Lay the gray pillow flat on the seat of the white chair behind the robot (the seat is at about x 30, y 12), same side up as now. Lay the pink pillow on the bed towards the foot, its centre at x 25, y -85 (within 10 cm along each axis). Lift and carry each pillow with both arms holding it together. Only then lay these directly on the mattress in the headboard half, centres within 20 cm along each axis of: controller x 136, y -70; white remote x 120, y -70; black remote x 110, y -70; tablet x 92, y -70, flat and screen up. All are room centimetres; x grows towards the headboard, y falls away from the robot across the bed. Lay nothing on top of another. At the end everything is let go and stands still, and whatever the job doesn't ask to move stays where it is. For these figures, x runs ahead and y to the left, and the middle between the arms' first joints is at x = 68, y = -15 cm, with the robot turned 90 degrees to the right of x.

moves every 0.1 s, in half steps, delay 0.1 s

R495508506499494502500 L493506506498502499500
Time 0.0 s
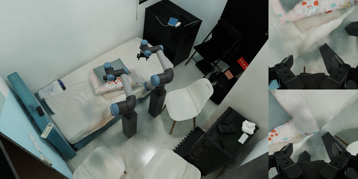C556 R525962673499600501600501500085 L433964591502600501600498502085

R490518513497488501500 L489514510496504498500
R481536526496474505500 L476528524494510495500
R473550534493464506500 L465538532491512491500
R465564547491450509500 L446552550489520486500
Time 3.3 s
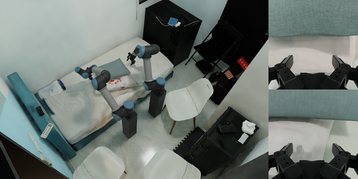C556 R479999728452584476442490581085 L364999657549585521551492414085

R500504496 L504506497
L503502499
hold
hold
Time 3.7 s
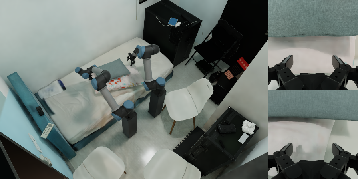C556 R479999728452584476442491581085 L364999657549585521551491414085

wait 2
R495504497 L506504501
R490508493 L512508503
R478514485 L523514508
R470518479 L529516514
R463518476 L536516517
R463516476 L538512518
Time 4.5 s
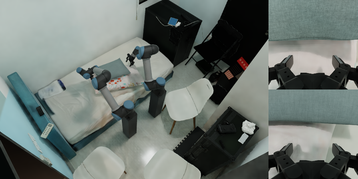C556 R475999725452584476442491581085 L369999658550585520551491414085

R466512478 L535504519
R470508479 L530498516
R476504484 L524494516
R477502487 L520492514
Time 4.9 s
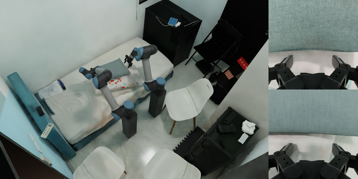C556 R469999721452584476442491581085 L375999661550584520551490414085

R483502490 L516490514
R486500493 L513490510
R489500495 L509490509
R491500496 L509490509
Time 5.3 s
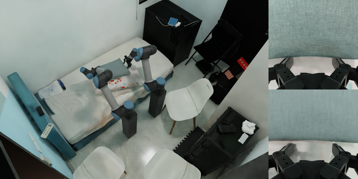C556 R466999719452584476443491581085 L378999662549585520551490415085

R491500496 L507490508
R493498497 L507490508
R493494497 L506484507
R493488497 L506480507
R493474497 L506466507
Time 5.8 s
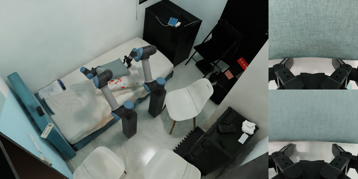C556 R466999719452584476443491581085 L378999662549585520551490415085

R495462497 L505456509
R494452499 L505448509
R494452499 L505448509
R493460501 L505456509
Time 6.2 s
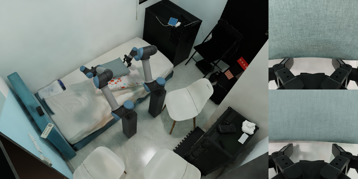C556 R466999719452584475443491581085 L378999662549585520551490415085

R494468499 L505464509
R493480501 L504476511
R494486499 L504480511
R494492499 L504486511
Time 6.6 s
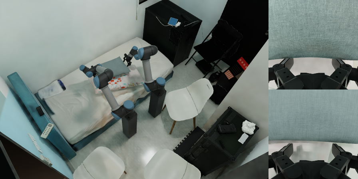C556 R466999719452584476443491581085 L378999662549585520551490415085

R494492499 L505488509
R494492499 L505488509
R494492499 L505488509
R494492499 L505488509
R494492499 L505488509
R493482490 L502476505
R495472482500502500500 L499466502502504501500
R497462450500508500500 L487456490502512501500
R498462424499514502500 L478454481502518501500
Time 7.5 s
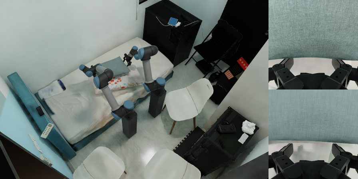C556 R466999717452585476444492582085 L377999661550585519550490414085

R501462385499522502500 L468456469500524500500
R501464366499528502500 L465460466500528500500
R501468348498532499500 L463468465501532498500
R501468348500532500500 L467474467501534498500
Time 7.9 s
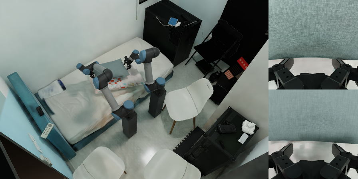C556 R468999696450585482457493590085 L372999655552585511537489408085

R500468350501532498500 L473482472502534496500
R501466352503532499500 L480484477502536496500
R503468358504534497500 L487490485503536495500
R505468363504534497500 L495492491503536495500
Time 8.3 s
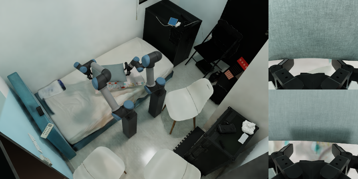C556 R469999669449586493477494597085 L366999650555583500515490402085

R508468369504536497500 L507494499503536495500
R509470372504536497500 L515494505503536495500
R515472379505536498500 L531496514504538495500
R518474382508536497500 L540496519504538495500
